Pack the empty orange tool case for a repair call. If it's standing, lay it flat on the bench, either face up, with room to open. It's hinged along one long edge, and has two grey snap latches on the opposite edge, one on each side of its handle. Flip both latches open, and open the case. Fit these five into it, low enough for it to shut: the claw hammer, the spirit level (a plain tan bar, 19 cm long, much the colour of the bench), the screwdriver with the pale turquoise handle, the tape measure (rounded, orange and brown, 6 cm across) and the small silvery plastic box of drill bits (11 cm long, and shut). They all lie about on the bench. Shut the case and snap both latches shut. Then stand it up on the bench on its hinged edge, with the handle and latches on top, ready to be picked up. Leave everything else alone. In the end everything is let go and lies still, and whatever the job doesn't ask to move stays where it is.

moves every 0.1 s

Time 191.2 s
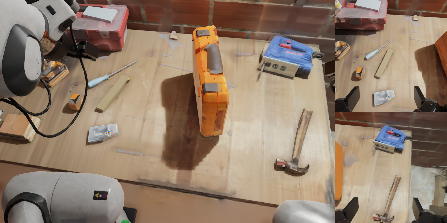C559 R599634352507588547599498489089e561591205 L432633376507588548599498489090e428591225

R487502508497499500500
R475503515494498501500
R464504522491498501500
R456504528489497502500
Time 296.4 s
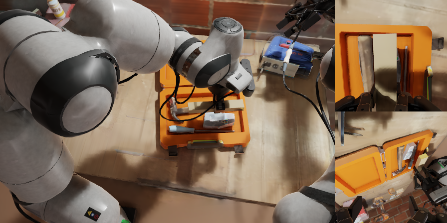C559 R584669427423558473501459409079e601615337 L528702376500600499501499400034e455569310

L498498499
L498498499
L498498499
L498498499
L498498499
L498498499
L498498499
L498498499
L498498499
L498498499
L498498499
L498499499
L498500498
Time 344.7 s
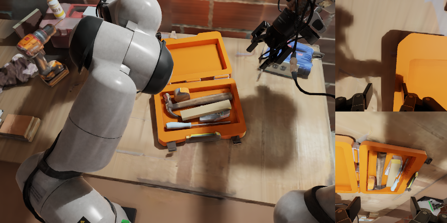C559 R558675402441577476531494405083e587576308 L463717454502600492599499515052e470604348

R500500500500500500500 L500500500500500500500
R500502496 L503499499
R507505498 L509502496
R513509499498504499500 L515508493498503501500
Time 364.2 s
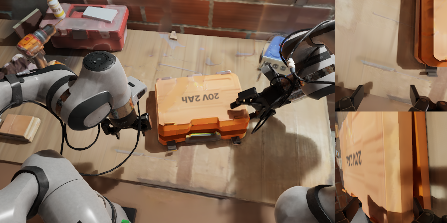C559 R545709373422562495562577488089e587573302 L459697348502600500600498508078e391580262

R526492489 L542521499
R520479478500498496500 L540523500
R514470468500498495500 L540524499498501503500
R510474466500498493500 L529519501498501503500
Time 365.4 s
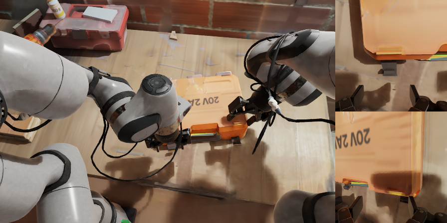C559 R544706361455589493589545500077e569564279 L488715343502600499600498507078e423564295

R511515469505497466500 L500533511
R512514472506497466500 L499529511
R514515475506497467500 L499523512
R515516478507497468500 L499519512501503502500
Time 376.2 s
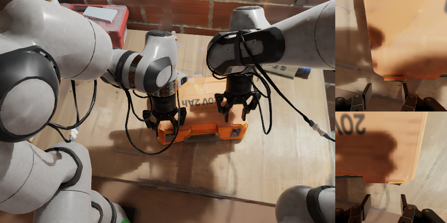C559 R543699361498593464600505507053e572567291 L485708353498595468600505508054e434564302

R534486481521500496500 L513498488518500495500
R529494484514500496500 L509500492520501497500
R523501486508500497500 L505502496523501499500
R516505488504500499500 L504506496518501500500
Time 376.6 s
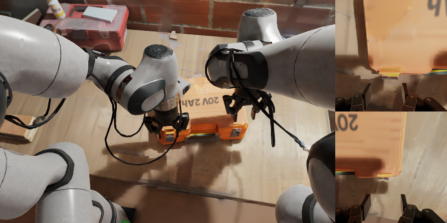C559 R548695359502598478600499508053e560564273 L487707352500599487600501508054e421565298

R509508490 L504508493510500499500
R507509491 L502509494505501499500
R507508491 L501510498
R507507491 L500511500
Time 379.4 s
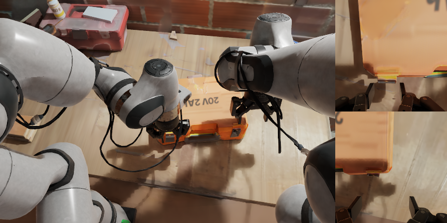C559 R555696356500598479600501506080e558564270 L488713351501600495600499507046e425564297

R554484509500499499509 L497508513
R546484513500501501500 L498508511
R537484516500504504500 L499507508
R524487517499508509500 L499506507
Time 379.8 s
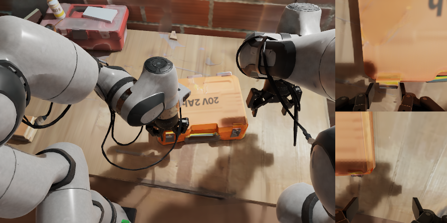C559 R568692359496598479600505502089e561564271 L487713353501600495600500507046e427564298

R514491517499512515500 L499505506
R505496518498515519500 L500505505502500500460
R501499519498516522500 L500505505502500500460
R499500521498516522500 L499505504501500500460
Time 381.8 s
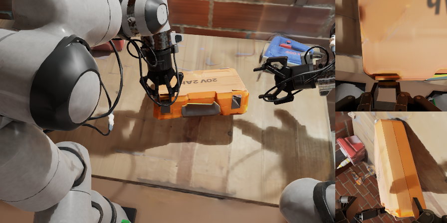C559 R558686388412543520521573435089e592570295 L486684369506585448600497507032e448566306

R500504509499509512500 L499474520490501502490
R500503506500507509500 L499475519491500501490
R500501504500506507500 L500474518492499500490
R501502501500504505500 L500475518493499500490
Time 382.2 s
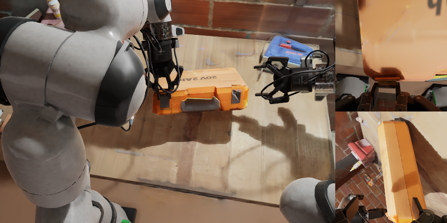C559 R557686391410533527506574433089e596572297 L485680373504580440600499506032e462571310

R501503499500502503500 L500476516494499500490
R502503497 L500478515494499500490
R502503497 L500479514495499500490
R502503497 L500479513495499500490
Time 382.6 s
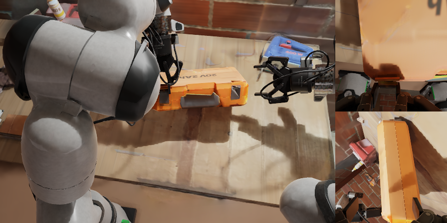C559 R557686391409532528505573432089e596573298 L485678376504577436600500505032e467574314

R502503497 L500479513495499500490
R502503497 L501481511496499500490
R501503497 L501482509497498500490
R501502498 L501484507
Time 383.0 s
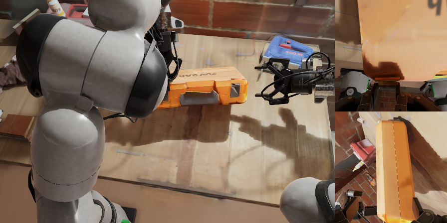C559 R558687391409531529504574432089e597573298 L484677378503575434600500505032e469577317

L502484505
L502484505
L502484505
L502484505
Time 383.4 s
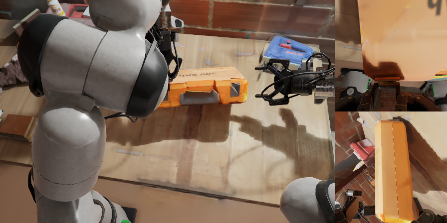C559 R558687390409531529504574432089e597573298 L484677378503575434600500505032e469577317

L502485504
L502488501
L501492498
L501496496
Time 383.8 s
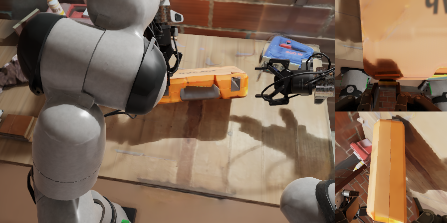C559 R558687390409531529504574432089e597573298 L485673380505575434600499506032e469577318

L500498494
L499499495
L498499495
L498499496
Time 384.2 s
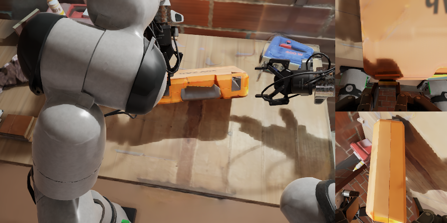C559 R558687390409531529504574433089e597573298 L485673380505574433600500507032e469577318

L498499496
L498499496
R498500501 L498499496
R496501501 L498499497
R494502502 L498499497
R491503502 L498499497
R488505503 L498499498
R485508504 L498499498
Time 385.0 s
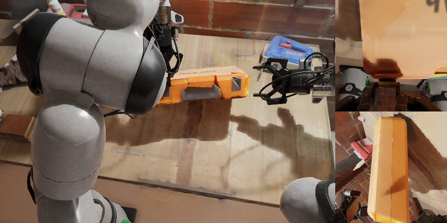C559 R556686391409530529503574433089e597573298 L486673379505574433600500507032e468577318

R482511505 L498499499
R480514506 L497499500
R479515506 L497500500
R478516506 L497501500
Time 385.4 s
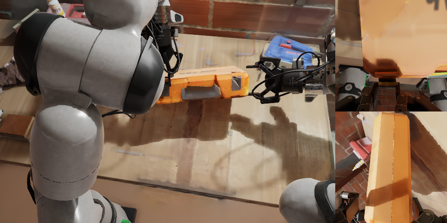C559 R550687393409530529504574433089e596573299 L486672379506574433600499507032e468577318

R479517506 L497501500
R479517506 L497502501
R484514505 L498502501
R490512503 L498502501
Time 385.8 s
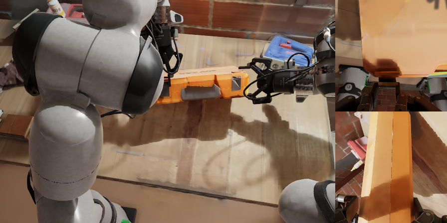C559 R545689394409530528504574433089e595574301 L486672379506574433600499507032e467576318

R496509503 L498502502
R499506504 L498503502
R500504505499501499460 L498504502500501501526
R499502507499501499460 L498505502500501501526
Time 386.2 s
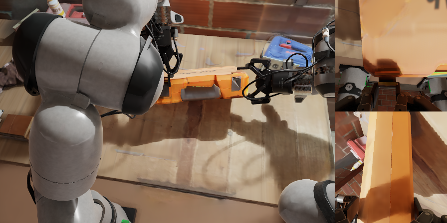C559 R545690394409531528504574433084e595574302 L485672378505574433600500507036e467576317

R499502506499501499460 L497490504508501501526
R498500507499501500460 L500477507515500501518
R498499507499501500460 L504481506515499500506
R498499507499501500460 L499481499517499498532
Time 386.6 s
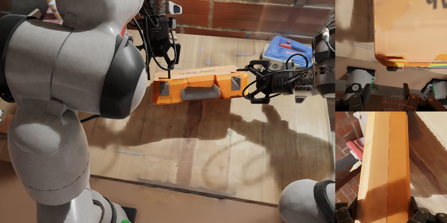C559 R545691394409531528505574433079e595574302 L482664380500581441600503505058e458571312

R498499507 L490486494519499497532
R497497510496501500490 L480492490520499497532
R497495513494501500490 L478493484519498494523
R497490522487501500490 L478493479518498491510
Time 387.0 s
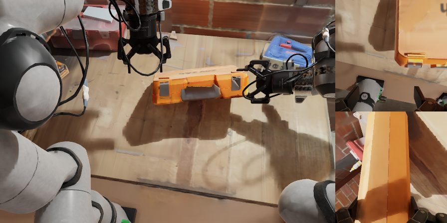C559 R545690394409531528505574432079e595574302 L471660380495590458600508505090e431565303

R496485530481501499490 L478492478519499491500
R496482539475501499490 L477491479520499492500
R496483543472501498490 L474490480520499494500
R495486545471501499490 L473491482520499496500
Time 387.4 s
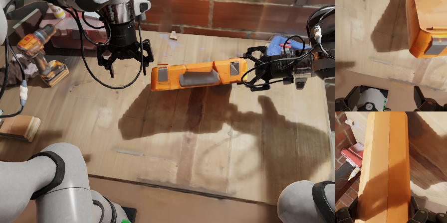C559 R544685403410539522505558419079e594575304 L460655374499597476600503506090e400571290

R495490545471500499490 L471493482520499497500
R495494545471500500490 L470494483519500498500
R495498545471500501490 L470495482519500498500e468534431
R496502543473499502490 L482499486513500498500e482523449
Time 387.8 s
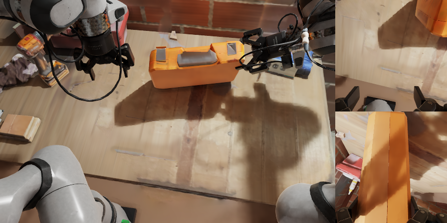C559 R543681415412546511506535407079e595579310 L448651370499600495600501507090e386580273

R496506540474499502490 L494503490508500498500
R496509536477500502490 L504507495503501499500
R496511532479500501490 L509509499
R497513527482500500490 L510509501
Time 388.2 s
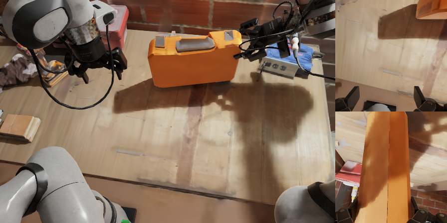C559 R543680424411546502506516401079e597587319 L446650368501600501600498507090e382586266

R497514524484500500490 L509508501
R497515520485500499490 L507507501
R497516518486500499490 L505505502
R498515513489500499490 L503504502
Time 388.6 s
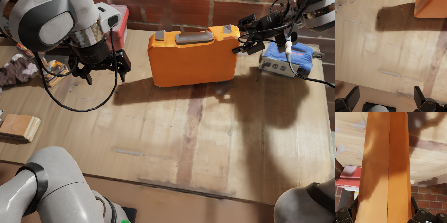C559 R542680429411546498505506400079e597593324 L448652368501600502600499506090e383585266

R498514508493499499490 L501502502
R498512504495499498514
R498510501497499498510 L499497500
R503506500498499498510 L498495501
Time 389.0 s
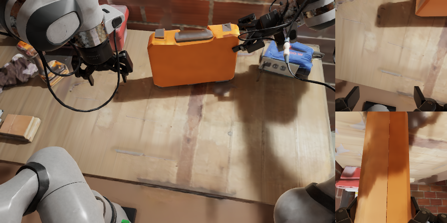C559 R542680431411545496505502400085e598596327 L448653368499600500600501507090e385583267

R508502500498499498507 L498495501
R519496500498499498500 L499497500
R529492500498499498500
R536489499497500498500 L500500498
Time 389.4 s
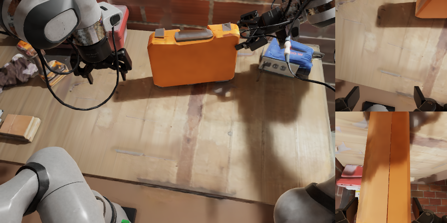C559 R545677432410544496506503400089e598596326 L448652369500600500600500507090e386582266

R540488498497500497500 L499500498
R539481493497499497500 L499500498
R536475489497499497500 L499500498
R530476487497499496500
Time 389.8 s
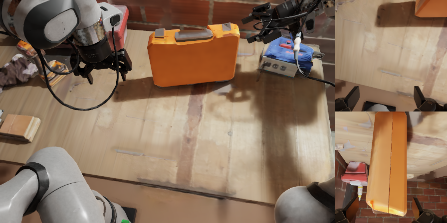C559 R554670432410543496505503400089e600595325 L448652369500600500600500506090e386582266

R527472483497499495500
R525469480497499495500
R524468478497499495500
R521475481497500495500
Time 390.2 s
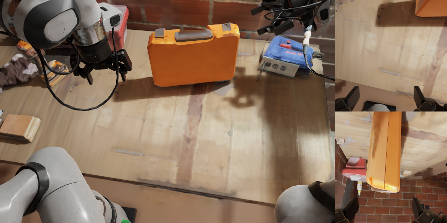C559 R558660430410543496506503400089e601591321 L448652369500600499600500506090e386582266

R520480482497500496500
R517485483496500496500
R516489483496500497500
R515492485496500497500
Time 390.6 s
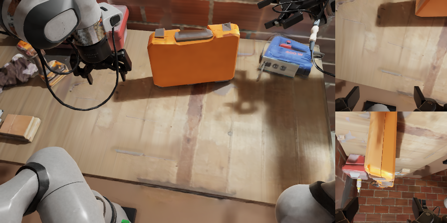C559 R562651427410544496507503400089e601588318 L448652369500600499600500506090e386582266

R514494486496501497500
R513496487496501497500
R512497488497501497500
R511497489497501497500
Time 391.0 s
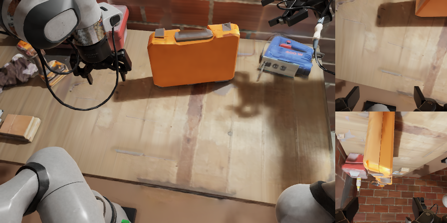C559 R564647425410544495507503400089e601586316 L448652369500600499600500506090e386582266

R511497489497501497500
R511497489496501497500
R510499489496501497500
R509502491497501497500
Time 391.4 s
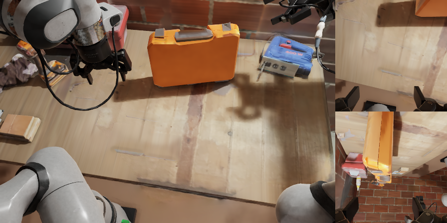C559 R565645424411544495507503400089e600585315 L448652369500600499600500506090e386582266

R508504492497501497500
R508506492497501498500
R508506492497501498500
R508506492497501498500
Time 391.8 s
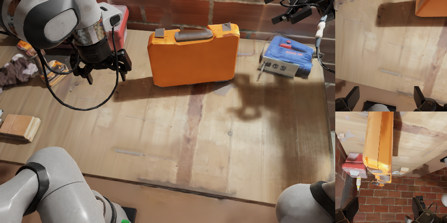C559 R565645424411545495506503400089e600585315 L448652369500600499600500506090e386583266

R507506492497500498500
R504505493498500498500
R502503496
R500501498
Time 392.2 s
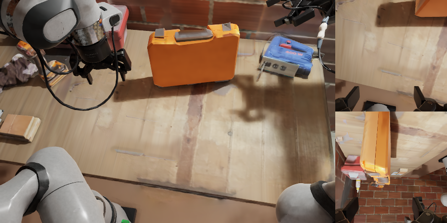C559 R567646422411545495506500400089e601585314 L448652368500600500600500506090e385583266

hold
hold
hold
R499501501
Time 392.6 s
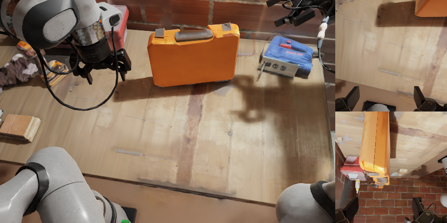C559 R567646422411546495506500400089e600584314 L448652368500600500600500506090e385583266

R499501502
R499501502
R500501502
R500501502
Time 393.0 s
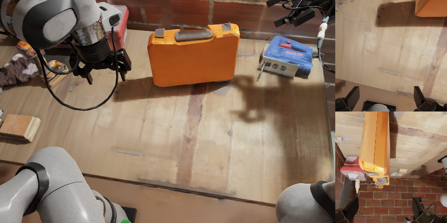C559 R567646422411546494506500400089e600584314 L448652368500600500600500506090e385583266

R500501502
R500501502
R500501502
R500501502
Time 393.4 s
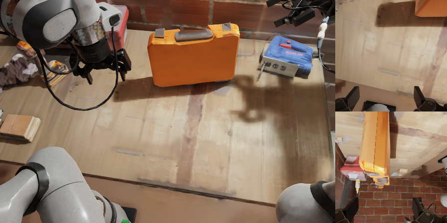C559 R567646422411546495506500400089e600584314 L448652368500600500600500506090e385583266

hold
hold
hold
hold
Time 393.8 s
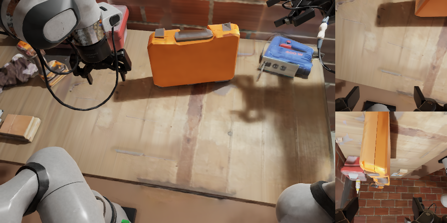C559 R567646422411546495506500400089e600584314 L448652368500600500600500506090e385583266

done
